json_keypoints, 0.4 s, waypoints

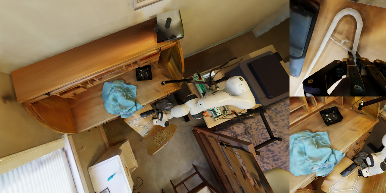R 648 20 -354, 32 -20 -93, -37 87 -32, 8. Camera 720 -140 1063, -6 -14 -99, -93 37 0
{"arm": {"points": [609.7, 44.1, -242.9, 653.3, 8.1, -349.6, 642.9, 32.3, -358.4]}}

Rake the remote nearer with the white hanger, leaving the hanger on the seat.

{"arm": {"points": [614.7, 44.8, -235.5, 665.1, -0.1, -337.8, 646.5, 43.4, -353.9]}}
